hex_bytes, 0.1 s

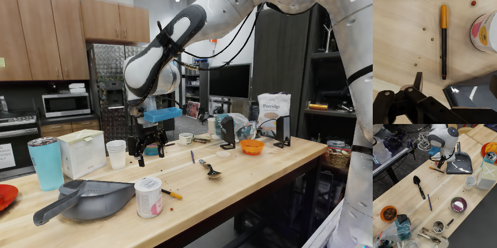R -120 278 598, 13 98 -11, -59 -2 -81, 88. Camera 385, -1 24 97, 100 2 0

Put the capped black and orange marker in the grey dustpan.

7F87FC83980C8057ED004
